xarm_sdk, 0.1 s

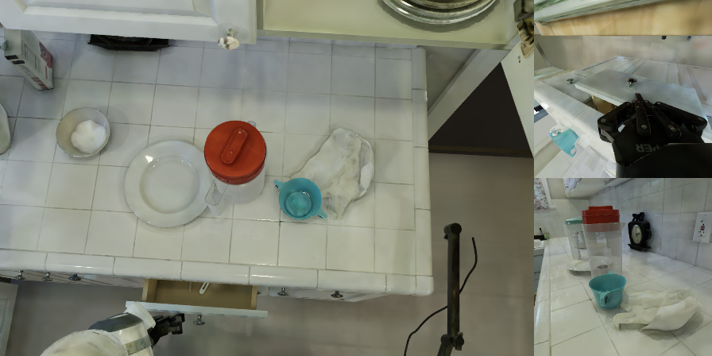R 229 83 137, 26 -48 -84, 3 87 -49, 0. Camera 229 -123 1378, 27 0 -96, 2 -100 0
arm.set_servo_cartesian([228.8, 82.6, 136.9, -149.9, 14.0, -173.8])
arm.set_gripper_position(0)

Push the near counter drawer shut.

arm.set_servo_cartesian([271.8, 82.0, 117.0, -151.2, 20.7, -171.2])
arm.set_gripper_position(3)
